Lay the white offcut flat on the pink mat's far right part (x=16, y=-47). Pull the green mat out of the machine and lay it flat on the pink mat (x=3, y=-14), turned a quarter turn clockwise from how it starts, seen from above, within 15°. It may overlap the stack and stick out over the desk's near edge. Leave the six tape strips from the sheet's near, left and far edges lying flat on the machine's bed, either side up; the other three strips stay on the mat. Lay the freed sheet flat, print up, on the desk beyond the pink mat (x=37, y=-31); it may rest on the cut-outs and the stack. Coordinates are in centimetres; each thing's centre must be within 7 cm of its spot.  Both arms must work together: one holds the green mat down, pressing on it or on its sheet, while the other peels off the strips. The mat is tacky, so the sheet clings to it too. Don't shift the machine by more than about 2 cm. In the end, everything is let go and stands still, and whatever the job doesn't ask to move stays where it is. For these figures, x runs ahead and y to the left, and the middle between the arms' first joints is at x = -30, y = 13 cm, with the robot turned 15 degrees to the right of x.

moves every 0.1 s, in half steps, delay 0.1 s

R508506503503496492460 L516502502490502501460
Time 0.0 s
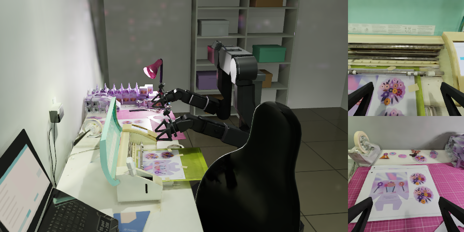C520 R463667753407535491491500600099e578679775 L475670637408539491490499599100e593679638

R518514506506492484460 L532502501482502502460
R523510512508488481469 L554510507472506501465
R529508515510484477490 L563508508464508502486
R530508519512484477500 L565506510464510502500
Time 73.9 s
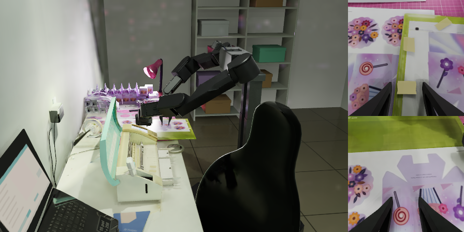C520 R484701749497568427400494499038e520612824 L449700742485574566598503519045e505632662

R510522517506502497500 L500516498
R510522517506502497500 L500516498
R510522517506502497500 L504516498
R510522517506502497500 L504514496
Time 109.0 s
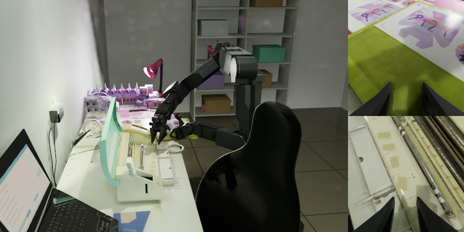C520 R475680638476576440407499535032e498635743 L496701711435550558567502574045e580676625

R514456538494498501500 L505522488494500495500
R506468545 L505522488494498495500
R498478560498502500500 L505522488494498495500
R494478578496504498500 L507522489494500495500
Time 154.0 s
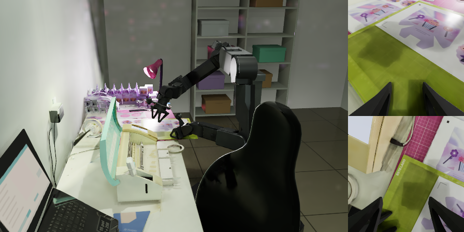C520 R472677706465592480449500586069e505637789 L496701711435550558568502574045e580676625

R526526567505520494500e508480539 L505522486494498495500
R527526571509518495500 L505522486494498495500
R522516564504524496500 L503522486494498495500
R524520561504522496500 L505522486494498495500
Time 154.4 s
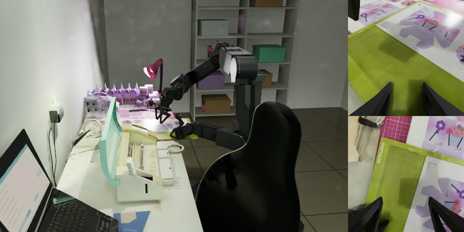C520 R475683720466593490467498594069e508636795 L496701711435550558568502574045e580676625

R530528567505520492500e517490536 L505522488494498495500
R529528571507522493500e514486538 L505522486494498495500
R525522569507522495500 L505522488494498495500
R534520538502516498500 L505522488494498495500
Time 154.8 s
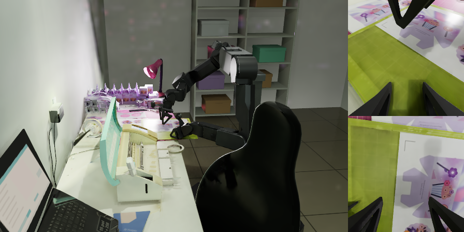C520 R480689732470595499481495598069e510636799 L496701711435550558568502574045e580676625

R550526519502510496500 L503522486494498495500
R554526505500504496500 L505522488494498495500
R542518504 L505522486494498495500
R530510503500500500500 L503522486494498495500
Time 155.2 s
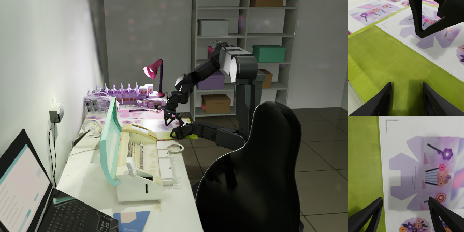C520 R487694736472596503490494599069e513638801 L496701711435550558568502574045e580676625

R526506497 L505522486494498495500
R523504492 L505522486494498495500
R523504490 L505522486494498495500
R523504488 L505522488494498495500
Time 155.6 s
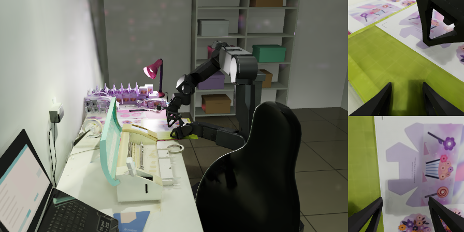C520 R490696737472596505491492599069e514640801 L496701711435550558568502574045e580676625

R521502488 L505522488494498495500
R521502488 L505522488494498495500
R521502488 L505522486494498495500
R519500490 L503522486494498495500
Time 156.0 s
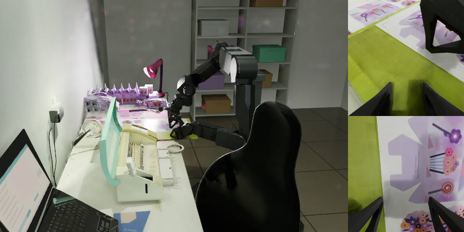C520 R493697736472596505491492599069e515641800 L496701711435550558568502574045e580676625

R513498493 L505522488494498495500
R507496495 L503522486494498495500
R507496495 L503522486494498495500
R507496495 L505522488494498495500
R507494495 L505522486494498495500
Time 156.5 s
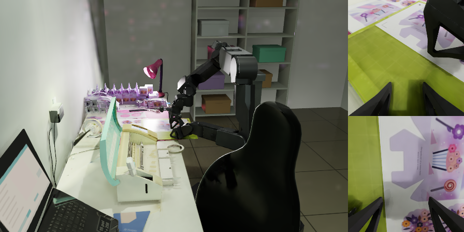C520 R494698735472596505490492599069e515642799 L496701711435550558568502574045e580676625

R505496494 L505522486494498495500
R502498496 L505522486494498495500
L505522486494498495500
L505522486494498495500
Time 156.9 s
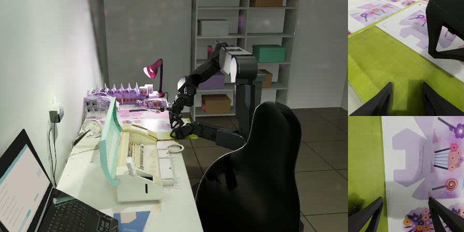C520 R495697735472596503490493599069e515642799 L496701711435550558568502574045e580676625

L505522486494498495500
L505522488494498495500
L503522486494498495500
L505522488496498496500
R500508498 L505526486494498495500
R500516496 L506528484494498495500
R502520496 L506530484494498495500
R498514502 L506530482495498493500
R491516505 L506530482495498493500
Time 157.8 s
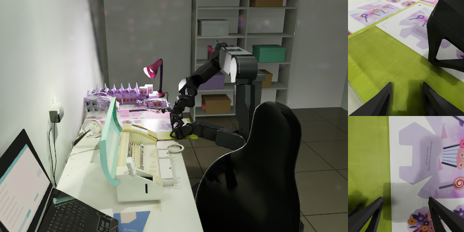C520 R496699733471596502488495599069e516644798 L496701711435549558568502574045e580676625

R491520507 L506530482494498495500
R495522508 L506530482494498495500
R497522508 L506530482493498493500
R495516508 L508530483493498493500
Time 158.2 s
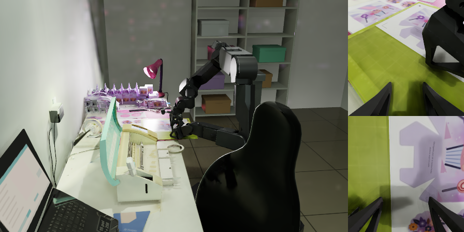C520 R495701733470595502488494599069e518646798 L496701711435549558568502574045e580676625

R497512508e510508503 L506530482493498493500
R497508508e508506503 L506530482493498493500
R495508508 L506530482493498493500
R493506507 L508530483495498493500
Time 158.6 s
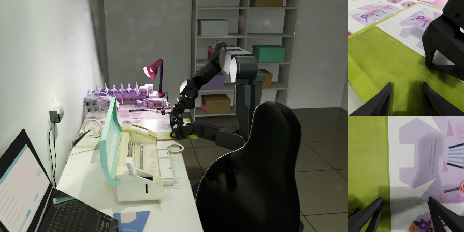C520 R496702733471596502488495599069e519647798 L496701711435549558568502574045e580676625

R493506507 L506530482493498493500
R495506508 L506530482493498493500
R495506508 L506530482493498493500
R495504508 L506530482493498493500
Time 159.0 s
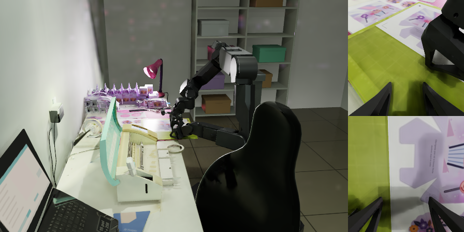C520 R495702733472596502488495599069e519647799 L496701711435549558568502574045e580676625

R495504508 L508530483493498493500
R495504508 L506530482493498493500
R495504508 L508530483495498493500
R495504508 L508530483493498493500
R495504506 L506530482493498493500
R495504508 L508530483495498493500
R495504508 L506530482493498493500
R497502512 L506530482493498493500
R498500516 L506530482493498493500
R498500520 L506530482493498493500
R498500524 L506530482493498493500
R499500526 L506530482493498493500
R506502523 L506530482493498493500
R506500523 L506530482493498493500
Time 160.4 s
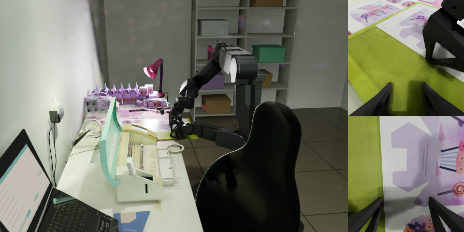C520 R494702735470595502489494599069e520647800 L496701711435549558568502574045e580676625

R508500523 L506530482493498493500
R508498523 L506530482493498493500
R508496523 L508530483493498493500
R506492523 L506530482493498493500
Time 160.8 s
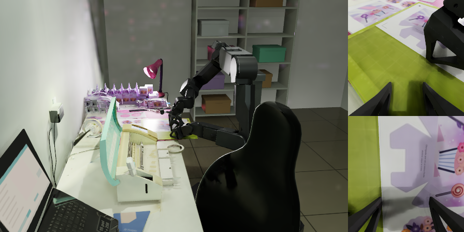C520 R494702736470595502488495599070e521647802 L496701711435549558568502573045e580676625

R506492523e512494519 L506530482495498493500
R504490522e510494519 L506530480493498493500
R504490520 L504530478493498493500
R504488520 L504530478493496493500
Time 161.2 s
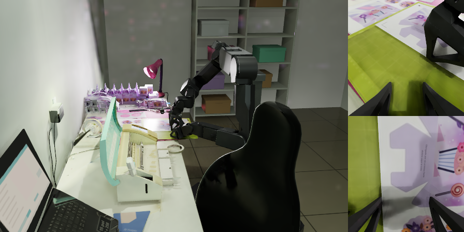C520 R494701737471596502488495599070e522647803 L497701712436549559568502573045e580676625

R502486520 L502530478493496493500
R500484518 L502530478493496493500
R502482518 L502530478493496493500
R504488519 L502530478493496493500
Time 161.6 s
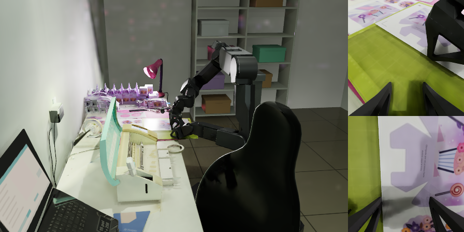C520 R495700737472596502489495599070e522646803 L497701712436549559569502573045e580676625

R504492519 L502530478493496493500
R504496517 L502530476493496493500
R504496517 L500530476493496493500
R504496517 L502530478493496493500
R504496517 L502530478493496493500
R504496517 L502530478493496493500
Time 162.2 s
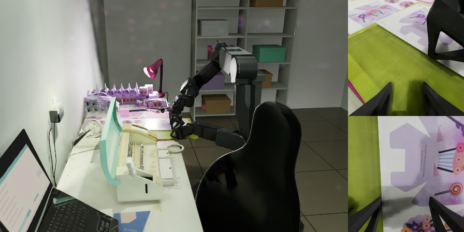C520 R495699737472596501489495599070e522646803 L497701712436549559569502573045e580676625

R502498516 L500530476493496493500
R502498516 L502530478493496493500
R502498516 L502530476493496493500
R503500514 L502530476493496493500
R503500514 L500530476493496493500
R502500516 L500530476493496493500
R503500514 L500530476493496493500
R503498514 L500530476493496493500
R501498514 L500530476493496493500
R503500514 L500530476492496495500
R503500510 L500530476492496495500
R504498504 L500530476493496493500
R502498498 L500530476493496493500
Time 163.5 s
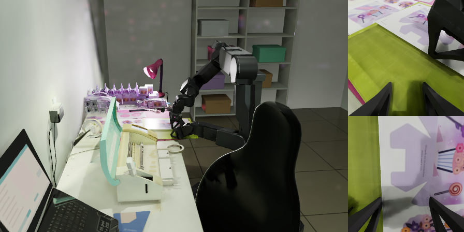C520 R495699738472596502489495599070e521645803 L497701712436549560569502572045e580676625

R503500490 L500530476493496493500
R503500486 L500530476493496493500
R504500482 L500530476493496493500
R502498482 L500530476492496495500
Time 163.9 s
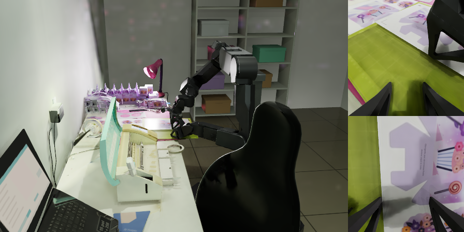C520 R496700738472596504490493599070e520645802 L497701712436549560569502572045e580676625

R500496482 L501530474492496495500
R496494483 L500530476493496493500
R497494488 L500530476493496493500
R497494488 L500530476493496493500
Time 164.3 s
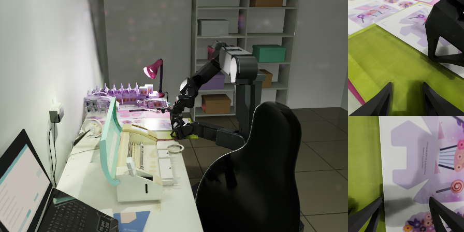C520 R496700737473596504490493599070e520645801 L497701712436549560569502572045e580676625

R499492488 L500530476493496493500
R499494488 L500530476493496493500
R499494490 L500530476492496495500
R501496492 L500530476493496493500
R501496494 L500530476493496493500
R500496496 L500530476492496495500
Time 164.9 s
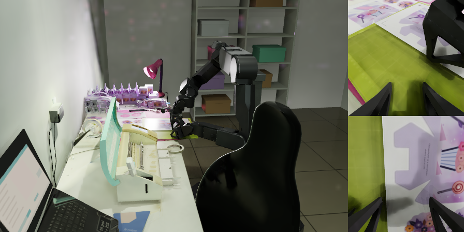C520 R496700736472596504490493599070e519645801 L497701712436549560569502572045e580676625

L501530474493496493500
L500530476493496493500
L501530474492496495500
L501530474493496493500
R504480502500498502500 L500530476493496493500
R505458507500498504500 L501530474493496493500
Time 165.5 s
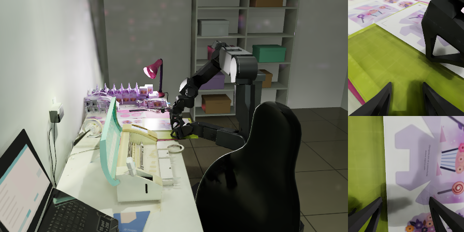C520 R496699736472596504490493599070e519644802 L497701712436549560569502572045e580676625

R516460520498488516500 L500530476492496495500
R527476537499480528500 L500530476492496495500
R551496553504480524500 L501530474493496493500
R563504550504480520500 L500530476493496493500
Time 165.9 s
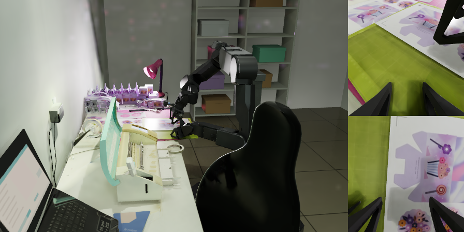C520 R497691740453588500481490598070e522641807 L497701712436549560569502572045e580676625

R554496542504478522500 L500530476492496495500
R554496544508480521500e576504560 L500530476492496495500
R555502530514478517500e563510538 L500530476493496493500
R558510522519482514500 L500530476493496493500
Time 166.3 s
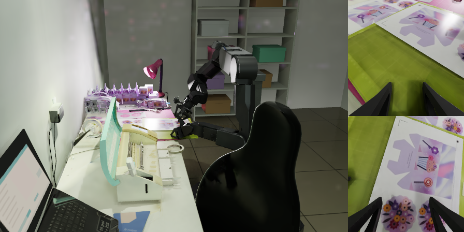C520 R504689746438578495469481593070e531642815 L497701712436549560569502572045e580676625

R548508507523478514500 L500530476493496493500
R544514506527478513500 L500530476492496495500
R539518508529480515500e545520508 L500530476492496495500
R547524509529480511500e559524514 L500530476493496493500
